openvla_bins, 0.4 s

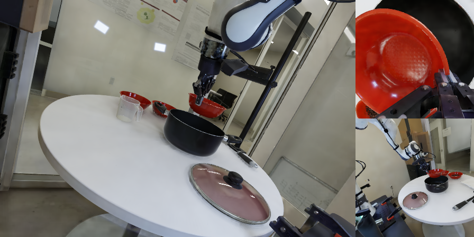R 77 -61 696, -20 84 50, -60 30 -74, 3. Camera 275, 38 -89 -24

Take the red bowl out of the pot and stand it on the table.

104 129 86 127 127 130 0
